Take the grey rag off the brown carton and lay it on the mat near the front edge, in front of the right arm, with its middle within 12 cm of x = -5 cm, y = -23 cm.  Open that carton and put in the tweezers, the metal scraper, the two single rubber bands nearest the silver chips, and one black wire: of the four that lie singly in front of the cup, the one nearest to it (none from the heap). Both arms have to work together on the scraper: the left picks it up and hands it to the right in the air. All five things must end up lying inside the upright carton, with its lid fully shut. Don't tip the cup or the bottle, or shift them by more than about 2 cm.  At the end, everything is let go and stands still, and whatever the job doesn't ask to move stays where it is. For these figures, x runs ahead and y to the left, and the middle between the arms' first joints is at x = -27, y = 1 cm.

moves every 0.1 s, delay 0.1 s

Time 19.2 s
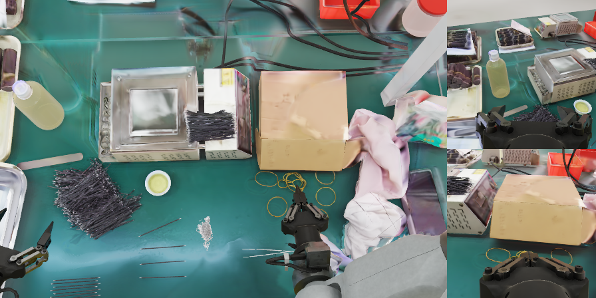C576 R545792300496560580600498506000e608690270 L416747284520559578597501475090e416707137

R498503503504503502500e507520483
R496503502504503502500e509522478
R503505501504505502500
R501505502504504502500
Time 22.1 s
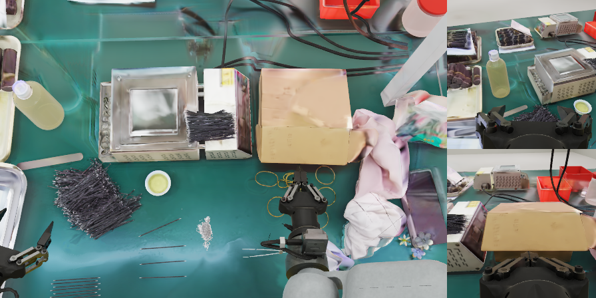C576 R543772311500550586600502499000e622696248 L416747284520559578597501475090e416707137

R502447518504501501500
R503449524504501500500e510486492
R502451527505500500500e508488493
R503456531505501501500
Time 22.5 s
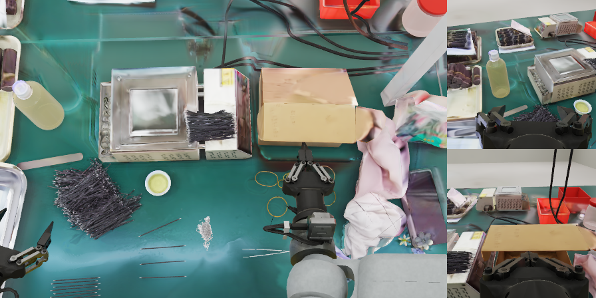C576 R543753321500546589600502499000e625690247 L416747284520559578597501475090e416707137

R503458535504501500500
R502460541504500500500
R502462544505500501500
R505471542504501500500
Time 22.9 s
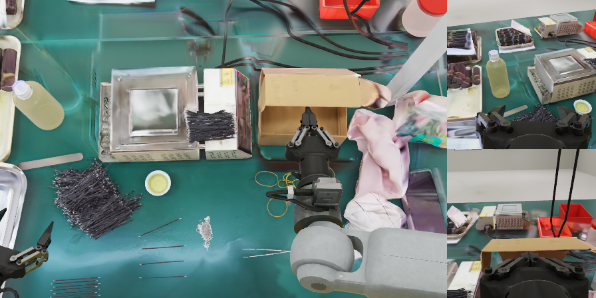C576 R543741334500543590600502499000e626686249 L416747284520559578597501475090e416707137

R504478537
R501482533
R501485535
R501489535
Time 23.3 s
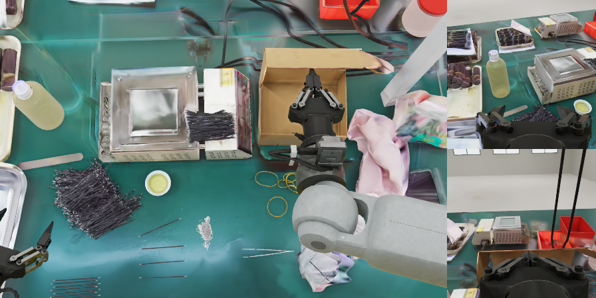C576 R544733350500541591600502499000e625683253 L416747284520559578597501475090e416707137

R502491532
R500493521
R500496518
R499499517
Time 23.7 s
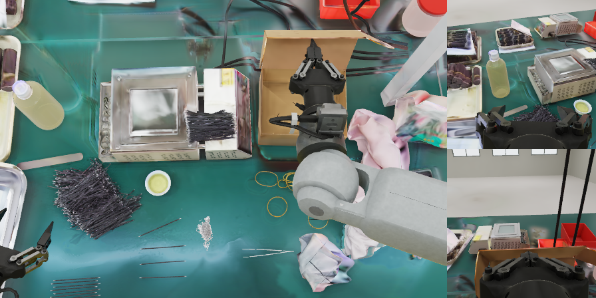C576 R544731359501541591600502499000e623682256 L416747284520559578597501475090e416707137

R501499516
R500499512
R500499510
R499500508
